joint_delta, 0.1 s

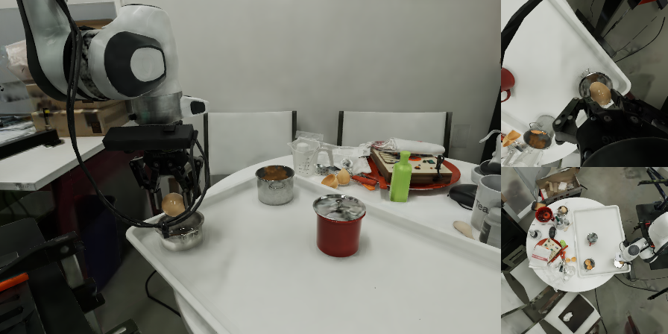R joints 22 31 -1 -143 -6 172 -16, 405 172 96, -2 0 -100, -70 72 1, 50. Camera 158 -363 403, 59 70 -39, 75 -66 -6

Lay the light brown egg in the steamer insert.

R500550495522495538496460
